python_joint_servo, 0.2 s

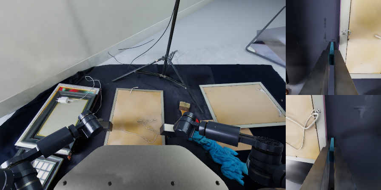R joints 134 -88 2 53 53 -55 -118, 453 -173 33, 4 16 -99, -6 -99 -16, 0. L joints -101 -93 138 -67 0 69 -44, 500 255 35, 17 -2 -98, -6 -100 1, 0. Torso joints 18. Base. Camera 152 -1 904, 59 -1 -81, 0 -100 1
right.servo_j([2.332, -1.539, 0.035, 0.924, 0.928, -0.965, -2.066])
right.gripper.move(0.000)
left.servo_j([-1.770, -1.617, 2.400, -1.164, 0.000, 1.199, -0.773])
left.gripper.move(0.000)
torso.move(0.018)
base.move(0.000, 0.000, 0.000)

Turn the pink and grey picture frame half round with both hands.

right.servo_j([2.325, -1.573, 0.021, 0.849, 0.948, -0.928, -2.097])
left.servo_j([-1.776, -1.635, 2.400, -1.101, 0.008, 1.153, -0.775])
